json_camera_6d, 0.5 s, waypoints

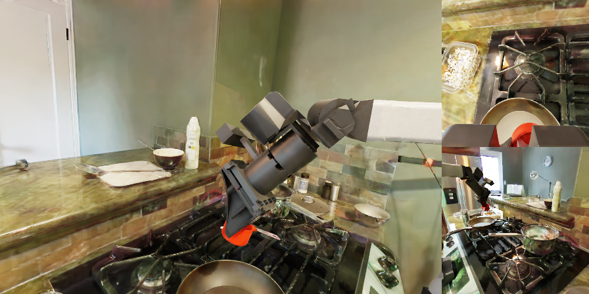R 21 149 377, -68 64 35, 53 10 84, 5. Camera 432, 8 -98 -20
{"arm": {"position": [0.021, 0.149, 0.377], "rotation": [-0.508, -0.761, 0.404, 0.527, 0.096, 0.844], "gripper": 0.005}}

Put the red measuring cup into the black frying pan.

{"arm": {"position": [-0.014, 0.224, 0.337], "rotation": [-0.493, -0.756, 0.431, 0.577, 0.086, 0.812], "gripper": 0.000}}
